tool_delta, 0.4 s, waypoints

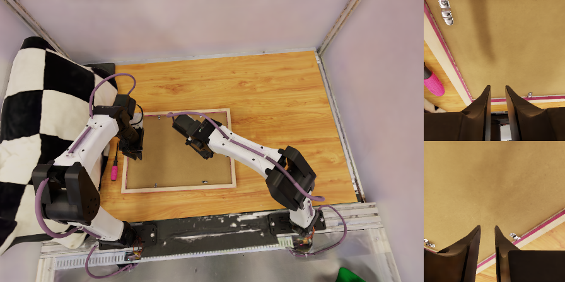R -19 789 220, -8 98 19, 67 -9 74, 15. L -288 785 203, 0 100 -8, 100 0 2, 16. Camera 844, -1 95 32, 100 1 0

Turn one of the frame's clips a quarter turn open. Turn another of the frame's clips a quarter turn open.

R539539485492515531499 L446544494501506497505
